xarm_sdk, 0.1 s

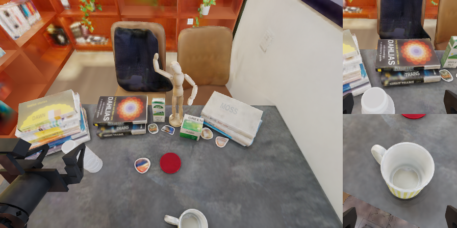R 217 -109 142, 63 27 -73, 38 -92 -2, 87. L 446 227 259, 93 -4 -36, -4 -100 2, 89. Camera 286 -26 606, 60 -3 -80, -3 -100 1
right.set_servo_cartesian([216.8, -109.4, 142.3, -178.8, -43.1, 21.6])
right.set_gripper_position(819)
left.set_servo_cartesian([446.4, 227.0, 258.7, 177.3, -68.8, 0.4])
left.set_gripper_position(840)

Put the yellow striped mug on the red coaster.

right.set_servo_cartesian([219.9, -113.3, 143.2, -179.5, -43.4, 22.4])
left.set_servo_cartesian([447.3, 228.6, 260.7, 177.3, -68.8, 0.4])
